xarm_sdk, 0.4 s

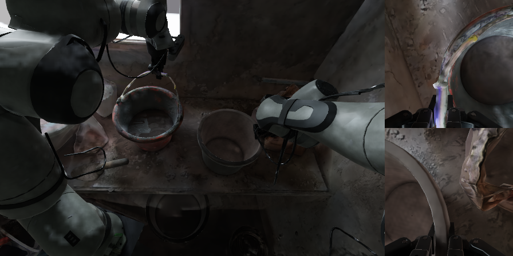R 510 -161 168, 16 20 -97, 30 -94 -14, 18. L 601 314 274, -2 0 -100, -100 0 2, 16. Camera -8 1 847, 56 14 -82, 30 -95 5
right.set_servo_cartesian([510.4, -160.9, 167.7, -171.6, -11.9, 16.0])
right.set_gripper_position(171)
left.set_servo_cartesian([601.2, 314.0, 274.0, 179.0, -0.2, -89.9])
left.set_gripper_position(156)

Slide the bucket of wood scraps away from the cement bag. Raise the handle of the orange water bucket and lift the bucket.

right.set_gripper_position(1)
left.set_servo_cartesian([572.4, 312.9, 311.0, 180.5, 0.1, -89.6])
left.set_gripper_position(1)
